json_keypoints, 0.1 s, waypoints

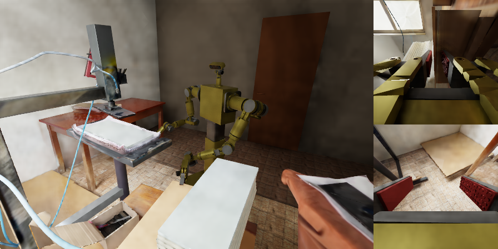R 572 -424 -103, 75 -1 -66, -1 -100 0, 83. L 612 435 79, 61 79 -2, -2 -1 -100, 19. Base. Camera 1040 1197 774, -49 -80 -34, -86 52 0
{"right": {"points": [481.6, -422.6, -23.4, 572.3, -372.3, -102.7, 571.2, -475.3, -102.3]}, "left": {"points": [538.7, 340.2, 81.8, 611.3, 435.2, 59.7, 612.2, 435.6, 98.5]}, "base": [0.0, 0.0, 0.000]}

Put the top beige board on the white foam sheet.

{"right": {"points": [481.4, -422.8, -23.5, 572.1, -372.6, -102.9, 571.1, -475.6, -102.4]}, "left": {"points": [541.9, 339.8, 84.0, 613.9, 435.7, 73.7, 614.0, 435.8, 93.7]}}
